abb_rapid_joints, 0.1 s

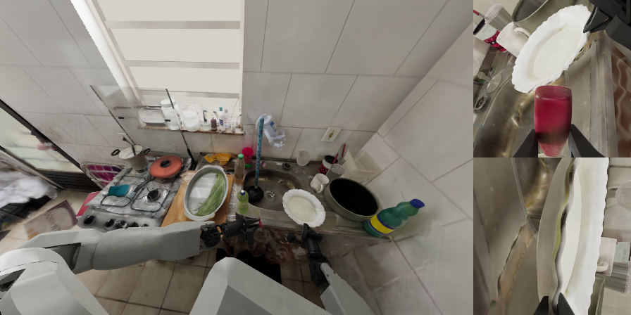R joints 6 -40 40 105 55 -28 2, 498 -145 70, 91 22 -35, 35 8 94, 4. L joints -14 59 -39 -126 -9 3 -6, 363 85 186, 66 -70 -25, -67 -40 -63, 19. Torso joints -81. Base. Head 25 46. Camera 128 79 800, 65 30 -70, 43 -90 0
T_ROB_R: MoveAbsJ [5.7,-40.4,40.0,105.0,54.6,-27.5,2.0], vmax, fine, tool0;
T_ROB_R: g_MoveTo 4.4;
T_ROB_L: MoveAbsJ [-13.9,58.6,-39.1,-125.7,-8.5,2.8,-5.7], vmax, fine, tool0;
T_ROB_L: g_MoveTo 18.8;
Set_torso [-80.8];
Set_base [0.0,0.0,0.0];
Set_head [24.9,46.4];

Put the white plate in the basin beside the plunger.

T_ROB_R: MoveAbsJ [5.7,-40.4,39.9,105.1,54.7,-27.6,1.9], vmax, fine, tool0;
T_ROB_R: g_MoveTo 0.0;
T_ROB_L: g_MoveTo 0.0;
